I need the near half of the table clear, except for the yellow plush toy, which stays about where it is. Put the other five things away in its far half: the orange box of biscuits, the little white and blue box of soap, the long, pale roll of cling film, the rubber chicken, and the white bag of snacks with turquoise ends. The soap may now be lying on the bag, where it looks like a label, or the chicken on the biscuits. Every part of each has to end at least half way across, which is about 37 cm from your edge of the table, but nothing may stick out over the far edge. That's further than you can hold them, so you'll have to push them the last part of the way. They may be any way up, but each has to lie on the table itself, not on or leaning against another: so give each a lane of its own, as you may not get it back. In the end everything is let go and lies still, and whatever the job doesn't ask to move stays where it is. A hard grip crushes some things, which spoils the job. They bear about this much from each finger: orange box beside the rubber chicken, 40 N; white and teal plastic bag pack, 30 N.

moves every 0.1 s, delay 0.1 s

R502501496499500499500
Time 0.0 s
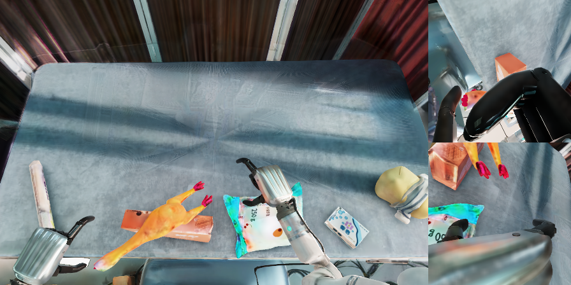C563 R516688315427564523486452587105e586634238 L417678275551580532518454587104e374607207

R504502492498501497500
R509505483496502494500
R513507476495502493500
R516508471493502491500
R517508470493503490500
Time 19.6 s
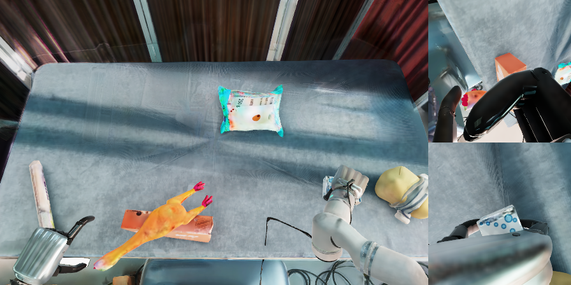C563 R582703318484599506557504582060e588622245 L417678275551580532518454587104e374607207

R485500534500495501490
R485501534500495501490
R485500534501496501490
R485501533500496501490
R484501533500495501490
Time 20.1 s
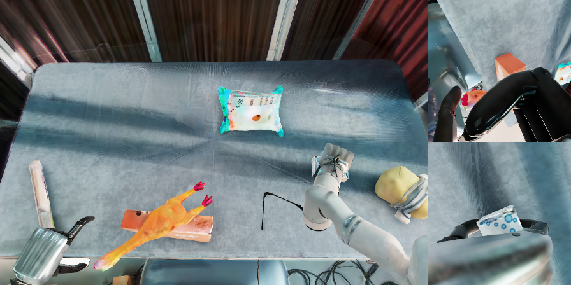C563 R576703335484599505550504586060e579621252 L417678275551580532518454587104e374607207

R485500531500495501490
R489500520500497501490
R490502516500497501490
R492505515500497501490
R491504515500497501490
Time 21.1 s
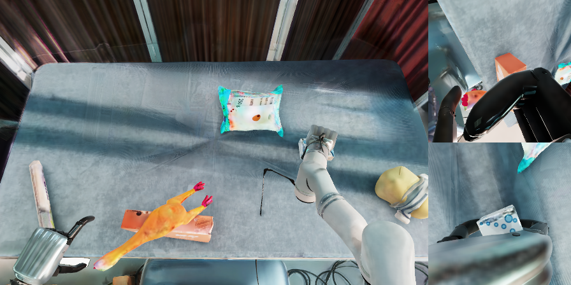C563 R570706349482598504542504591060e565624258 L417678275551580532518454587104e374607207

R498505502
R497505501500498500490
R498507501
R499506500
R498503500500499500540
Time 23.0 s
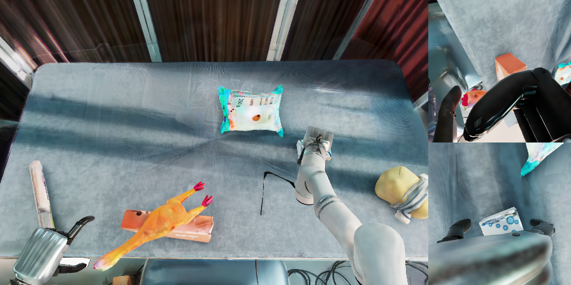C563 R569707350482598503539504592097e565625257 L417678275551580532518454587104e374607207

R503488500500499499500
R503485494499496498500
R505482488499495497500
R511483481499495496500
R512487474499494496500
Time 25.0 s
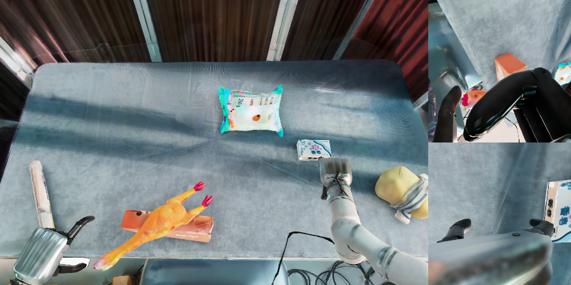C563 R579708322499600498512502599097e594619241 L417678275551580532518454587104e374607207

R499508499499498499500
R499505499
hold
hold
hold
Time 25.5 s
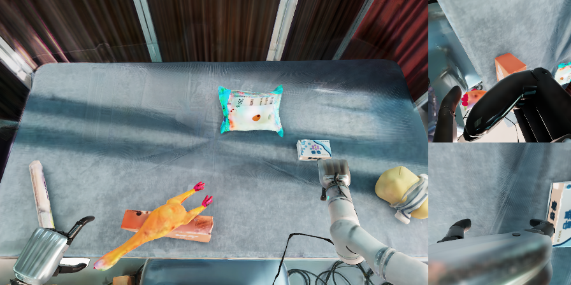C563 R579710322500600497511503599097e593621241 L417678275551580532518454587104e374607207

R499500503
R498500506
R498500517501500500500
R497500524
R497500531503500500500
R496500534504499500500
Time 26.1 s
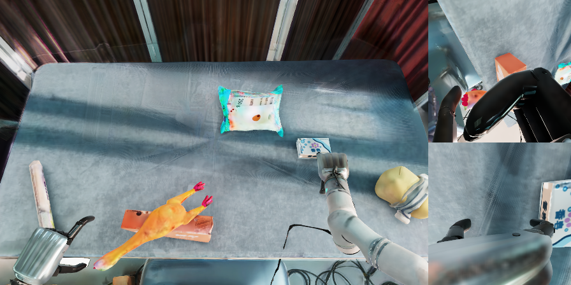C563 R580710330500600499512501599097e589622245 L417678275551580532518454587104e374607207

R496501534503499500500
R496500531503499500500
R496499522
R496500517
R497500517
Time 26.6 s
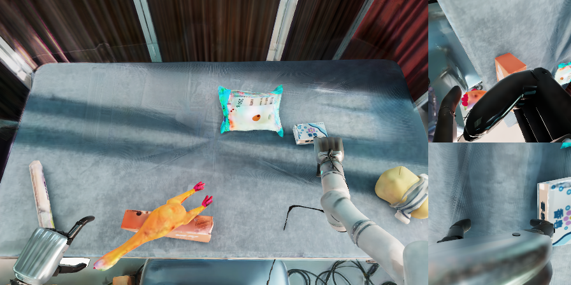C563 R580711343501600502511497599097e580626250 L417678275551580532518454587104e374607207

R497499515501500501500
R496499512
R497499510
R497499508
R497499507
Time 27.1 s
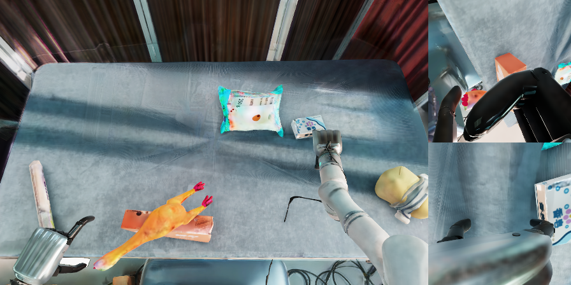C563 R580711349501600503511497599098e574627252 L417678275551580532518454587104e374607207

R497499508
R497499509
R497499507
R497500504
R497500502
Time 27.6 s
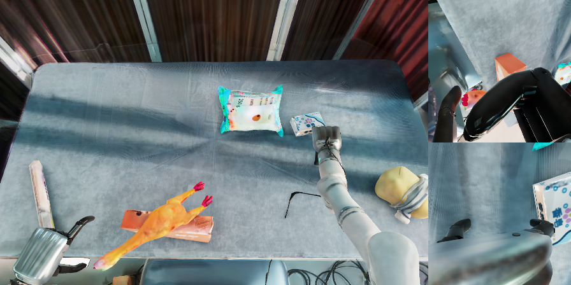C563 R580711352501600503511497599098e570628254 L417678275551580532518454587104e374607207

R497499501
R498499501
R498499501
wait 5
R500497497501500500500 L502499503498498501500
R500494493 L503499506496497502500
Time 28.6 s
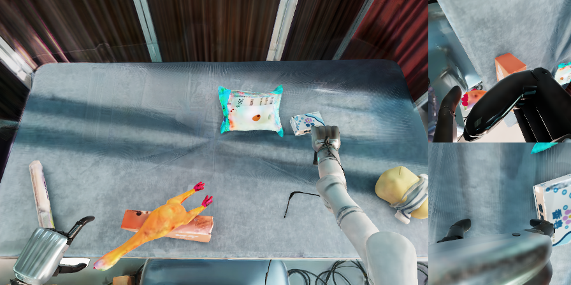C563 R578710352500600504510496599098e572627253 L417678275550580532517455587104e374605208

R504487485 L507497513492493504500
R506482479501501499500 L508497519489490505500
R508480475 L512495522487489504495
R509479473501501499500 L511497523486488505495
R509478473 L514496523485488504500
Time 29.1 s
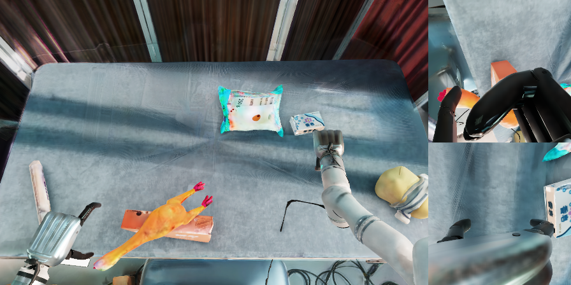C563 R577701342500600506510494599098e585619249 L422676284536590524506472596101e375596216

R509478473501501499500 L513496522484488503500
R508479473 L514496522484489502495
R507479473501501499500 L514496522485489503495
R507480475 L513495520486488503495
R507482477501501499500 L514496516486488503500
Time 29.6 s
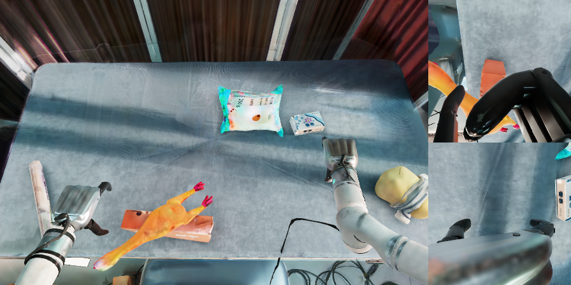C563 R579690328500600507510493599098e596610243 L428675295527596504487499599094e386587236

R506487483 L514498502488487504500
R504492489 L515498490491486505500
R504496494 L516502476492484506494
R503500497 L516501471494484506494
R503501499 L515502468494485506494
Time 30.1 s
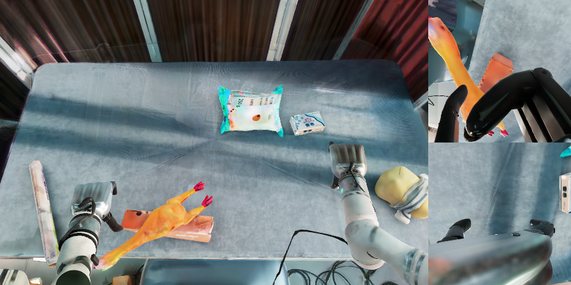C563 R580686324501600508511492599098e599606239 L436674289519598495460512591086e406584254

R502501499 L513502472494487506500
L510501480495491505500
L508500484496492503500
L506500486497493502500
L506501488497494502500e522496504
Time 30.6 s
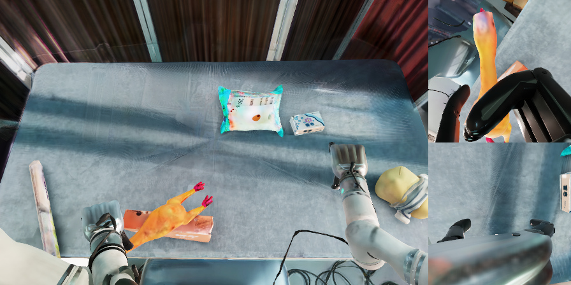C563 R580686323501600508511492599098e599606239 L440675279513599490444516581083e423589262

L505501490497495502500e521492503
L504501492498497502500
L502501494499497501500
L502500494498497501500
L504500494498497501500e513491500
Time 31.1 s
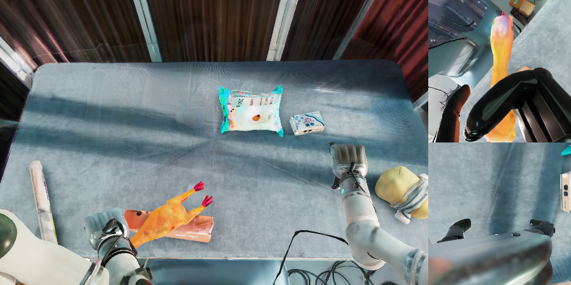C563 R580686323501600508511492599098e599606239 L442675275512599488438517577083e430588263

L504500493498497501500e516490500
L502500496
hold
hold
hold
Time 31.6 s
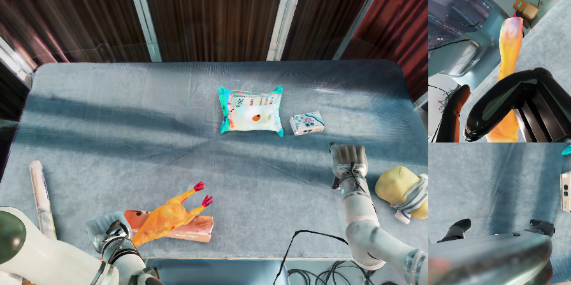C563 R580686323501600508511492599098e599606239 L443675274511598487436518575082e434587263

hold
L500504500
L500507500
L501514500
L500520500
L500521499
L500520500e507511501
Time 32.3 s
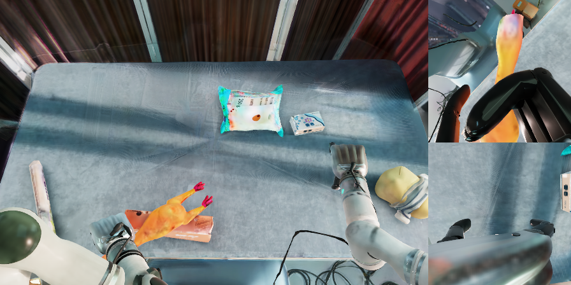C563 R580686323501600508511492599098e599606239 L443682274511598487436517575082e435591263

L501514500e507506501
L501509500
L501504500500501500460
L500502500500501500460
L500501500500500500460
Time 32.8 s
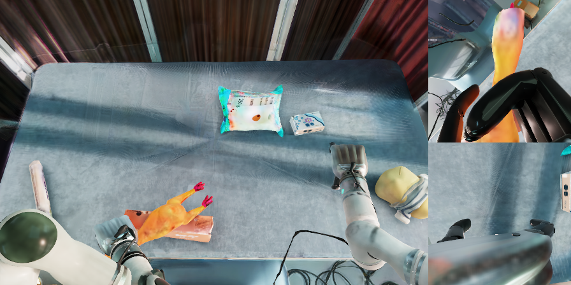C563 R580686323501600508511492599098e599606239 L443686274511598487436517575038e437594264

L500501499500500500466
L500501499500500500480
L500500500500500500487
L500500500500500500487
L500500500500500500487
L500496500
L500492500
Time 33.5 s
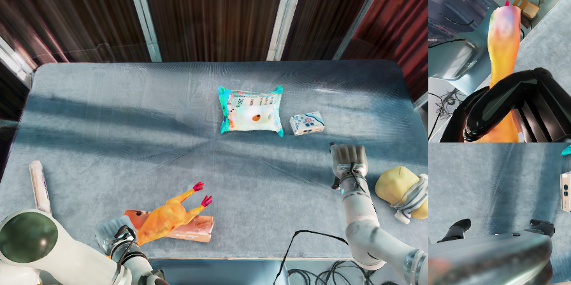C563 R580686323501600508511492599098e599606239 L443686273511598486436518575018e436593264

L500484501
L501478501
L501481501
L501486501
L501493501
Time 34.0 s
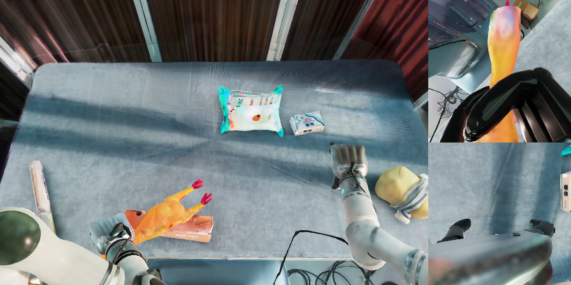C563 R580686323501600508511492599098e599606239 L443679273511598486436518575018e435588263

L501497501
hold
hold
L499500505
L497502509500499500490
L493505519501496499490
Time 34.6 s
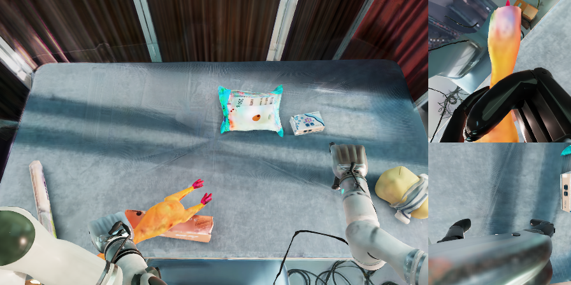C563 R580686323501600508511492599098e599606239 L443678275511598486436518575018e434587263

L490508526501495500490
L488509532501494500490
L488511533500494499490
L487511534501493499490
L487510534501493500490
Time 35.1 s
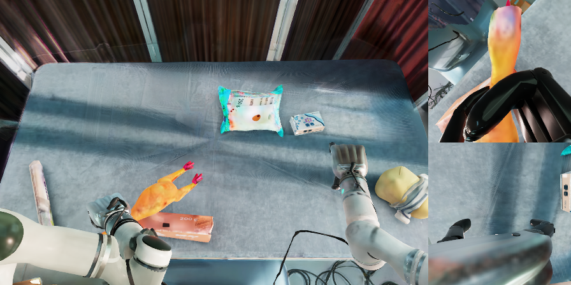C563 R580686323501600508511492599098e599606239 L437683290512598488429518568018e429589263

L488511533500494500490
L489512532500494499490
L488512531501494499490
L487512531501494500490
L484515527500494500490
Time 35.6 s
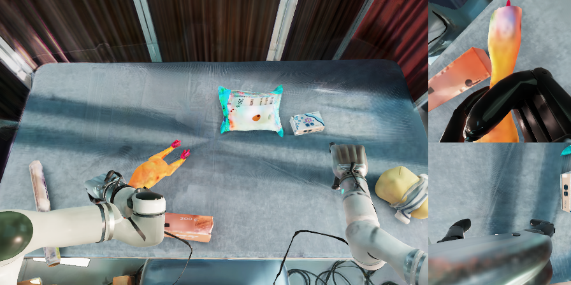C563 R580686323501600508511492599098e599606239 L431689307513599489422517560018e429595263

L483518523500494500490
L479521517500494500490
L478522513500494499490
L485515507500496500490
L489513506500497500490
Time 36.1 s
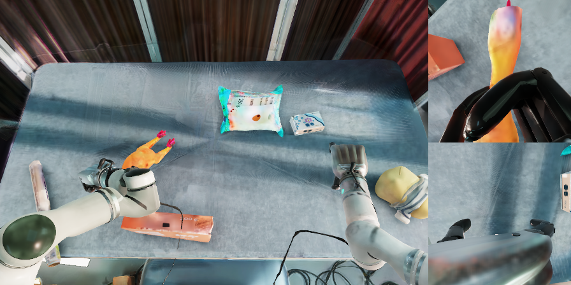C563 R580686323501600508511492599098e599606239 L421697315514599491416517552018e431604263

L490515507500497500490
L488515507500496500490
L493510503
L497509501500498499490
L498510501
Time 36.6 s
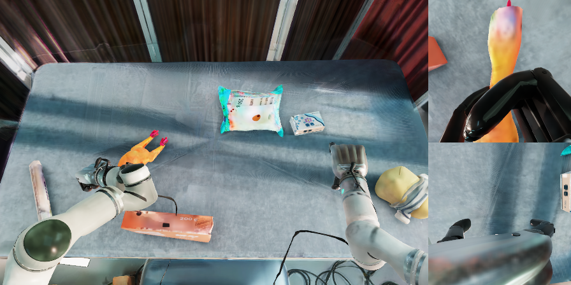C563 R580686323501600508511492599098e599606239 L417703318515598491414517548018e433610262

L498510501500498500490
L499509501
L500508501500498500490
L501505501
L502505500
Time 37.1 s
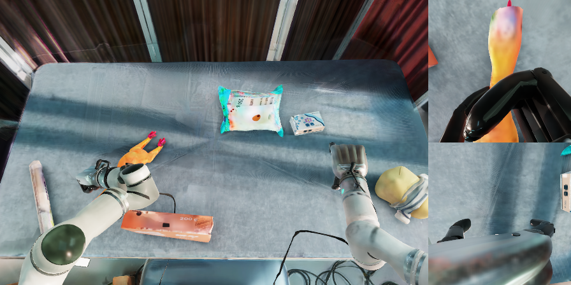C563 R580686323501600508511492599098e599606239 L416707318515599491413517546018e436615261

L501506500500499500490
L501506500
L502503500500499499540
L501501500500499499540
L501500500500500500540
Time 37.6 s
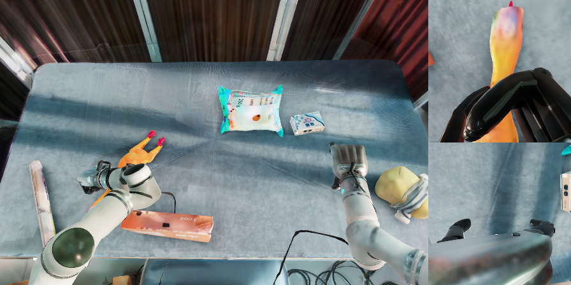C563 R580686323501600508511492599098e599606239 L416708318515598491412517544043e439617260

L501501500500500500525
L502501500500500500515
L500500500500500500507
hold
hold
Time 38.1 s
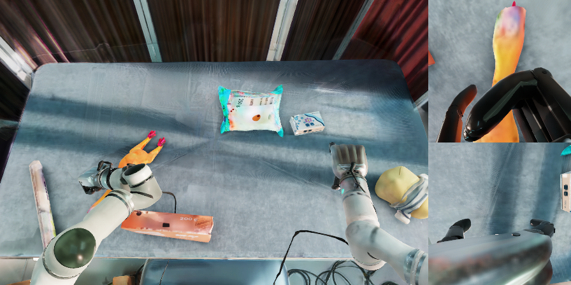C563 R580686323501600508511492599098e599606239 L416709318515598491412518545064e439617260

hold
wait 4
L500494500
L500488500
L499487500500503500516
L499489499500505500516
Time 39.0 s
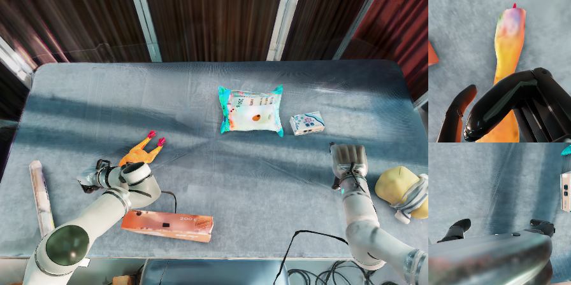C563 R580686323501600508511492599098e599606239 L417705318516598491413518546070e434612261

L495488494500511501528
L493486490501515502522
L487491482500518502515
L485496477500520502507
L483501472500520501505
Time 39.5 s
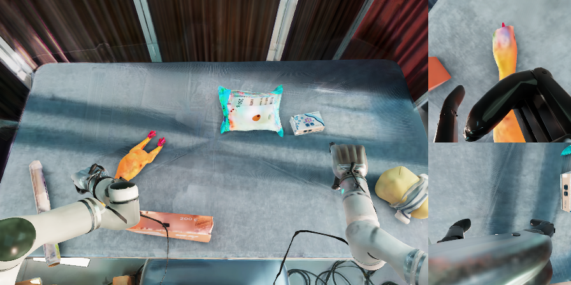C563 R580686323501600508511492599098e599606239 L413701311512599489427516567097e419601261

L484502472500520501500
L484502472500520502500
L485502472501520501500
L485502471501520501500e465497478
L485502471500520501500
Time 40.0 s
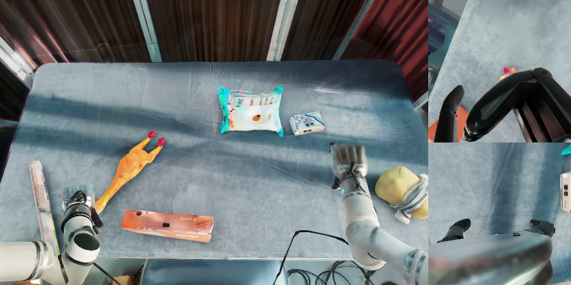C563 R580686323501600508511492599098e599606239 L406702297507599487455515588098e402596253

L486502472501520501500
L486502472501519501500
L492502481500511500500
L493503485500511500500
L494503484500513500500
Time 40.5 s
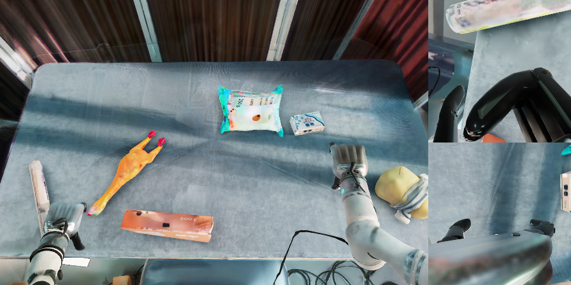C563 R580686323501600508511492599098e599606239 L401703287503599488480512597098e389595242

L491505480499512501500
L495507488500511500500
L497509493501510500500
L497509494500509500500
L500508494500507500500
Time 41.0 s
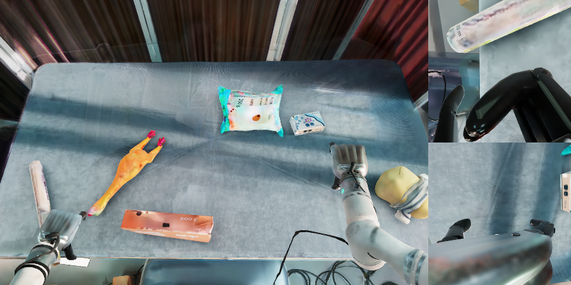C563 R580686323501600508511492599098e599606239 L397706281500599488498512599098e383596235

L500506495500505500500
L501507497499505500500
L501508498499505500500
L502508498500505500500
L501506498
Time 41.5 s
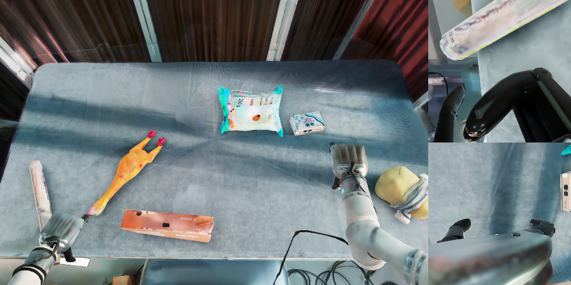C563 R580686323501600508511492599098e599606239 L397709280499599489506511599098e382597234

L501503498
L502501498
L502501498
L502501498
L501501498
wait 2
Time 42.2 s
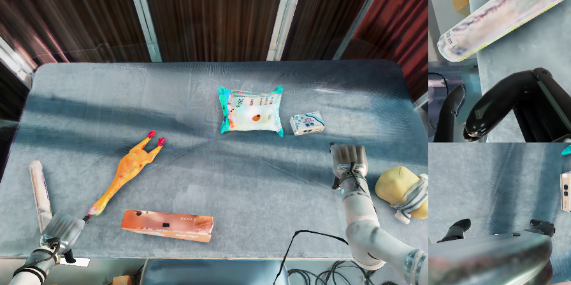C563 R580686323501600508511492599099e599606239 L397710280499599488507512599098e383598234

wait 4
L501500504
L501500507
L506500516
L511500523
L517500529502500499500
L519500530503501499500
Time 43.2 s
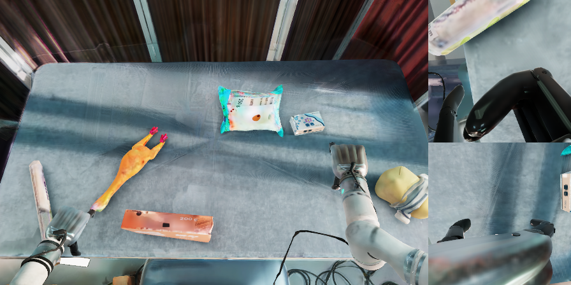C563 R580686323501600508511492599099e599606239 L401710288499599489507511599098e386599238

L521500531503501500500
L522501531503501500500
L522501531503501499500
L521501530503501499500
L521500531503500499500
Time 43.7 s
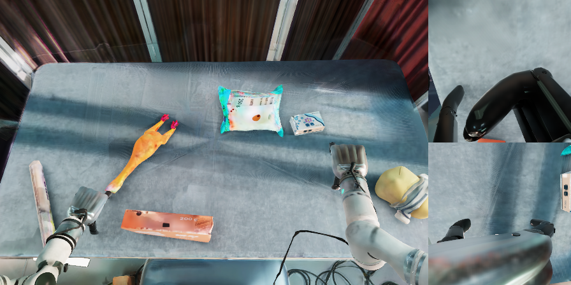C563 R580686323501600508511492599099e599606239 L411711302499600494509506599098e393603246

L522500531503500499500
L521500531503501500500
L519500527
L514500519
L511499516
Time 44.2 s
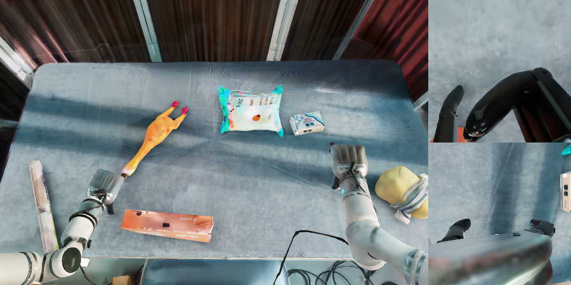C563 R580686323501600508511492599099e599606239 L420711315499600497510503599098e400606251

L510499515501500499500
L510499514
L508500510
L507499509
L506499507
